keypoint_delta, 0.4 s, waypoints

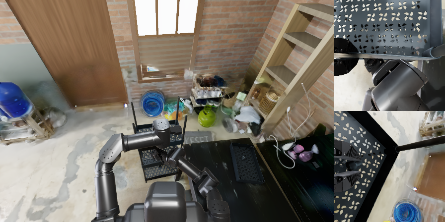R -97 1192 647, -50 68 54, 73 0 68, 22. L -19 922 550, -1 100 7, 20 7 -98, 4. Camera 1943, 2 73 69, 100 -2 0

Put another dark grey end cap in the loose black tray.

R505499495513493520481493489 L500500500499500505501500496
